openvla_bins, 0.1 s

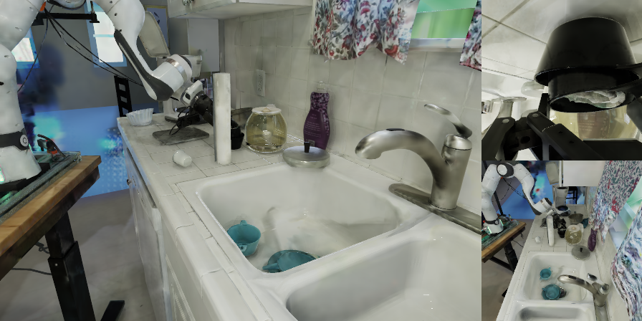R -28 -118 1127, 78 61 -11, 35 -28 90, 76. Camera 367, 0 -93 -36

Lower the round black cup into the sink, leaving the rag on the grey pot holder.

128 118 124 128 128 128 105
